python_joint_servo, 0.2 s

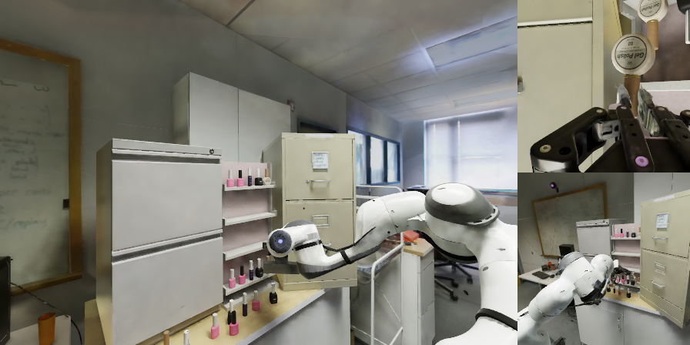R joints -80 51 84 -117 -130 114 105, 728 -221 233, 68 -63 -37, 68 73 3, 16. Camera 35 452 573, 77 -63 1, -63 -77 -1
arm.servo_j([-1.400, 0.886, 1.470, -2.046, -2.272, 1.993, 1.824])
arm.gripper.move(0.016)

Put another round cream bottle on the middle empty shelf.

arm.servo_j([-1.401, 0.886, 1.517, -1.913, -2.198, 2.141, 1.611])
arm.gripper.move(0.000)
